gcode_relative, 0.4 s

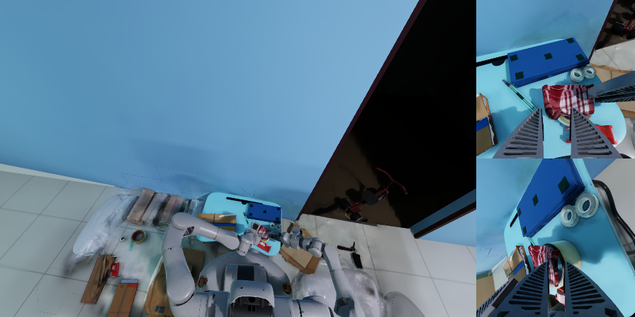R 454 -171 74, 39 63 -67, -35 -57 -74, 26. L 451 -66 111, 51 -26 -82, -46 -89 0, 46. Camera -50 47 1408, 66 3 -75, 6 -100 2

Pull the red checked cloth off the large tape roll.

T1 G91 G1 X0.3 Y0.6 Z1.5 A0.0 B-0.1 C-0.2 S0.0
T2 G91 G1 X0.0 Y0.0 Z0.0 A0.0 B0.0 C0.0 S47.1
